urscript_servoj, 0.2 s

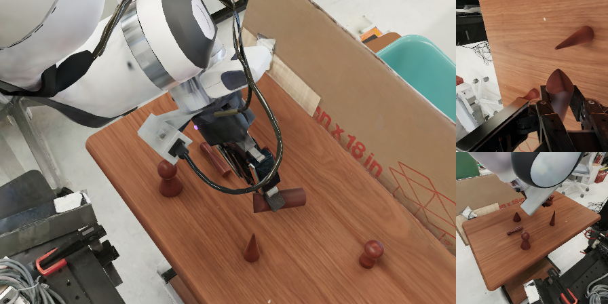R joints -2 30 18 -117 -64 118 63, 568 10 103, 12 -67 -73, 7 74 -67, 27. Camera 326 -242 769, 30 44 -85, 83 -56 0
servoj([-0.0318, 0.5266, 0.3196, -2.0411, -1.1247, 2.0674, 1.0995])
rq_move(178)

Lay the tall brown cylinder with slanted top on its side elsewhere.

servoj([-0.0879, 0.4291, 0.2658, -2.1238, -1.0453, 2.1781, 1.5217])
rq_move(255)
